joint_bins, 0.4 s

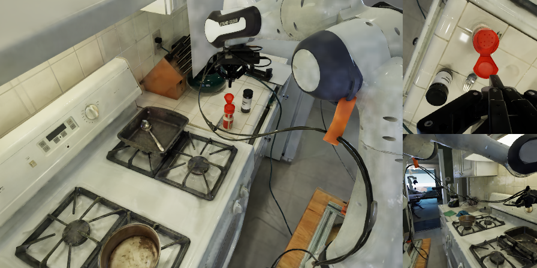R joints -18 24 -17 -94 6 118 17, 573 -357 205, 2 -3 -100, 78 62 0, 0. Camera 155 390 777, 42 -57 -71, -80 -60 0

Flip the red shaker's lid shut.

128 129 128 130 128 127 129 0
